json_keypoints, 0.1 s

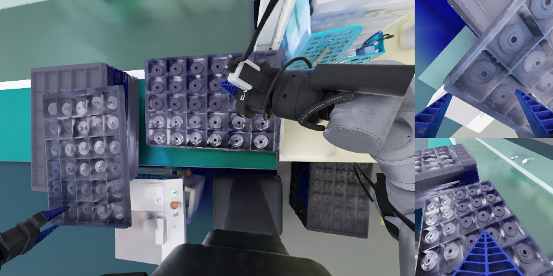R 424 49 277, 31 82 -47, 93 -36 -1, 0. L 35 585 255, 20 -7 -98, 72 -67 19, 103. Camera 295 -2 721, -1 20 -98, -1 -98 -20
{"right": {"points": [387.0, -49.5, 334.4, 414.6, 53.0, 277.6, 433.3, 45.9, 277.3]}, "left": {"points": [11.3, 592.8, 372.5, 79.5, 543.5, 267.0, -9.3, 625.8, 243.3]}}

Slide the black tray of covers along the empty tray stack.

{"right": {"points": [390.5, -38.4, 333.7, 417.8, 64.9, 278.1, 436.5, 57.9, 277.9]}, "left": {"points": [22.6, 601.5, 372.4, 89.9, 550.6, 267.1, 4.3, 636.2, 243.3]}}
